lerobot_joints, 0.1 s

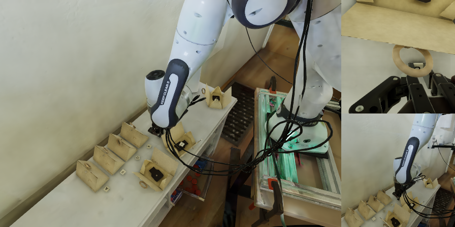R joints 19 44 -7 -126 26 168 8, 503 72 16, 0 1 -100, 34 94 1, 17. Camera 298 571 764, 19 -64 -75, -96 -29 0
{"j1.pos": 19.0, "j2.pos": 44.3, "j3.pos": -7.4, "j4.pos": -125.6, "j5.pos": 26.5, "j6.pos": 167.8, "j7.pos": 8.5, "grip.pos": 19}

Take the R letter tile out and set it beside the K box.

{"j1.pos": 19.2, "j2.pos": 44.0, "j3.pos": -7.7, "j4.pos": -125.9, "j5.pos": 26.4, "j6.pos": 167.7, "j7.pos": 8.4, "grip.pos": 7}
